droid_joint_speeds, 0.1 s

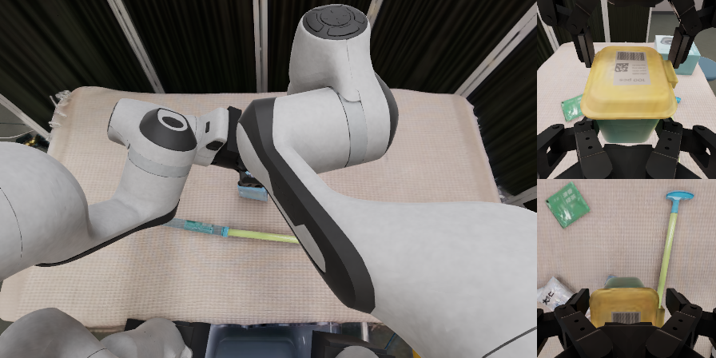R joints 5 -13 19 -133 5 120 59, 431 -49 288, 0 0 -100, -99 -13 0, 85. L joints -30 -10 17 -148 -78 128 84, 428 2 246, 11 -84 -53, -99 -13 0, 56. Camera 146 -15 848, 37 5 -93, 13 -99 0

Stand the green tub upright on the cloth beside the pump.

[0.00, -0.02, -0.04, -0.02, 0.10, 0.02, -0.08, 0.00, 0.00, 0.00, 0.00, 0.00, 0.00, 0.00, 0.00, 0.81]
